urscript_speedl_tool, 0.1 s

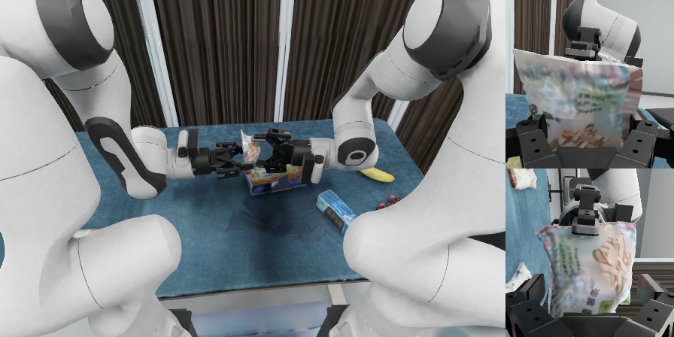R 2 541 618, -100 -1 4, 1 -100 0, 85. L -10 550 602, 99 -2 11, 11 -9 -99, 62. Camera 749, 0 70 71, 100 0 0

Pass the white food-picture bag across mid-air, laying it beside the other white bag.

speedl(in_tool([0.000, -0.001, -0.018, 0.00, 0.00, 0.00]), a=5) # right
rq_move(0) # right
speedl(in_tool([0.000, 0.000, 0.000, 0.00, 0.00, 0.00]), a=5) # left
rq_move(67) # left
